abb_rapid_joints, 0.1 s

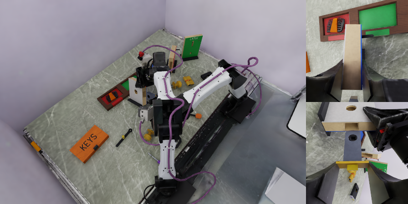R joints 72 124 101 -52 66 0, 276 48 157, 91 -17 -39, 31 -35 89, 54. L joints -45 118 99 -35 -38 -14, 418 26 145, 77 11 -63, -14 -93 -33, 30. Camera -47 446 939, 36 -41 -84, -75 -67 0
T_ROB_R: MoveAbsJ [72.1,123.8,100.8,-52.4,66.1,-0.4], vmax, fine, tool0;
T_ROB_R: g_MoveTo 53.5;
T_ROB_L: MoveAbsJ [-45.2,117.5,98.8,-35.2,-38.3,-14.4], vmax, fine, tool0;
T_ROB_L: g_MoveTo 29.9;

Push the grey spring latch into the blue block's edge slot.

T_ROB_R: MoveAbsJ [72.0,124.0,101.3,-51.4,66.0,-0.5], vmax, fine, tool0;
T_ROB_R: g_MoveTo 12.2;
T_ROB_L: MoveAbsJ [-45.3,117.2,98.6,-35.0,-38.1,-14.3], vmax, fine, tool0;
T_ROB_L: g_MoveTo 0.0;
